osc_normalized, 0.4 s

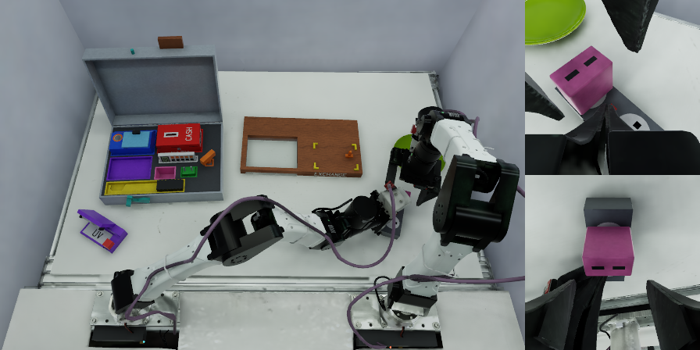R 276 -355 92, -2 0 -100, -30 -95 0, 73. L 255 -338 43, 45 -87 -22, -89 -46 0, 0. Camera -166 6 976, 49 0 -87, 1 -100 0

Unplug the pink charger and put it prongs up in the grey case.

[0.000, 0.004, -0.063, -0.001, -0.003, 0.000, -0.68, -0.003, 0.000, -0.029, 0.000, 0.000, 0.000, 1.00]
